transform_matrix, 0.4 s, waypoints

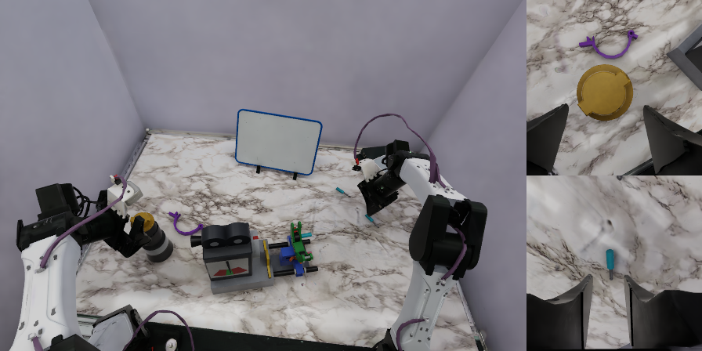R 436 -331 65, 19 18 -97, 65 -76 -1, 37. L 230 342 172, 67 -39 -64, -51 -86 0, 87. Camera -77 5 810, 63 4 -78, 9 -100 3
right matrix: 0.730 0.655 0.195 0.436 0.631 -0.756 0.175 -0.331 0.262 -0.005 -0.965 0.065; gripper: 0.037
left matrix: 0.547 -0.508 0.665 0.230 -0.327 -0.861 -0.389 0.342 0.771 -0.005 -0.637 0.172; gripper: 0.087

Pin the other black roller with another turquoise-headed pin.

right matrix: 0.733 0.653 0.190 0.440 0.631 -0.757 0.172 -0.329 0.256 -0.006 -0.967 0.032
left matrix: 0.546 -0.509 0.665 0.230 -0.327 -0.861 -0.390 0.341 0.771 -0.005 -0.637 0.172
